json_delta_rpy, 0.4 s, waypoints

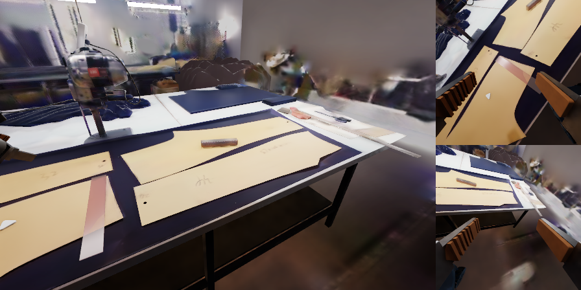R 337 -488 393, 90 0 -44, 14 -95 29, 68. L 415 403 318, 72 -1 -70, -36 -86 -36, 68. Base. Head 0 28. Camera 95 -1 497, 88 1 -48, 1 -100 0

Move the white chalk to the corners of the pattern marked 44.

{"right": {"position": {"x": 0.0, "y": 0.2, "z": -0.1}}, "left": {"position": {"x": -0.1, "y": -0.1, "z": -0.1}, "rotation": {"roll": -0.1, "pitch": 0.0, "yaw": 0.1}}, "base": {"forward": 19.6, "left": -3.2, "turn_left": -1.2}}
